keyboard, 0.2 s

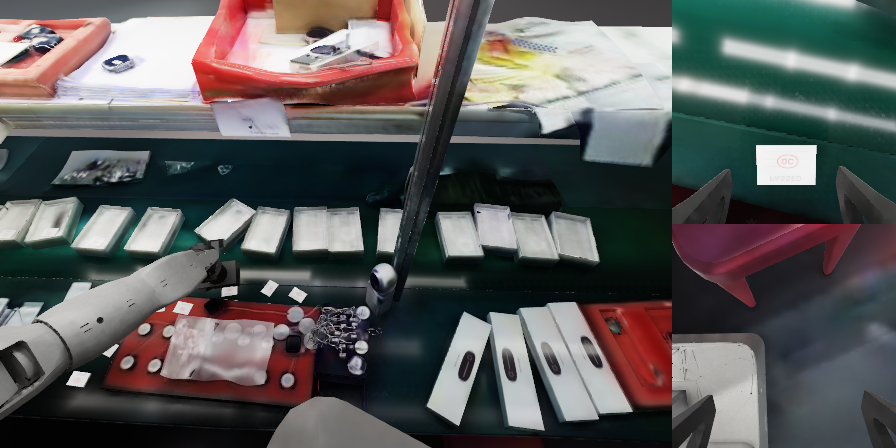R 401 1061 -106, 12 96 26, 89 1 -45, 89. L -332 869 470, -4 97 25, 99 0 15, 64. Base. Head 26 52. Camera 912, -1 78 62, 100 1 0

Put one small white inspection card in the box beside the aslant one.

R> x1 L> a1 f6 w1
